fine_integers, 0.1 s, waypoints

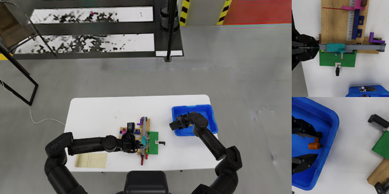R 541 -252 67, 23 12 -97, 86 44 26, 45. L 340 33 150, 13 -25 -96, 1 -97 25, 0. Camera 55 -30 1339, 49 2 -87, 1 -100 -2
54080,-25173,6678,15606,25517,3371,4451,33993,3349,14959,28808,316,1876,0

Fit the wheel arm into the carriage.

54125,-25168,6761,15522,25546,3350,4049,33954,3374,14900,28848,315,1893,0
